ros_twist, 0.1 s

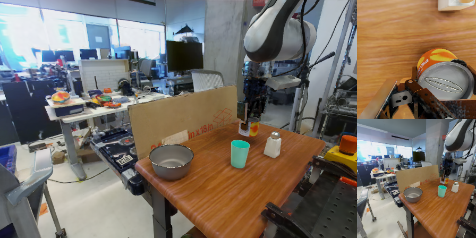R 565 -119 63, 0 0 -100, 0 100 0, 65. Camera 255 423 294, 76 -56 -33, -59 -81 -1

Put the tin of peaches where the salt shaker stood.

twist: {linear: {x: 0.026, y: -0.148, z: 0.003}, angular: {x: 0.00, y: 0.00, z: 0.00}}
gripper: {position: 0.024}
